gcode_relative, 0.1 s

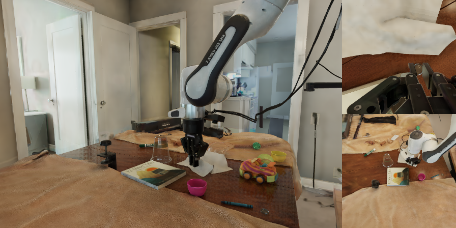R 548 -56 48, -3 -1 -100, -93 36 2, 17. Camera 203 552 315, 59 -80 -12, -80 -59 -1

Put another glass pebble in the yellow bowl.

G91 G1 X-11.9 Y-15.9 Z17.4 A-0.1 B0.0 C-3.5 S0.0
